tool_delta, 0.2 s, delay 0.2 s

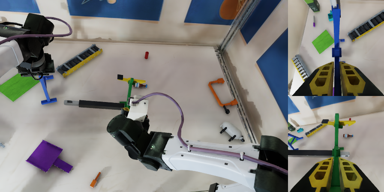R 19 580 306, -14 48 87, 98 17 6, 10. L -302 544 422, -31 87 37, 92 18 33, 10. Camera 699, 10 84 54, 99 -12 0

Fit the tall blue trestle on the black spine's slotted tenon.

R500500500500500500490 L459506438489509511490
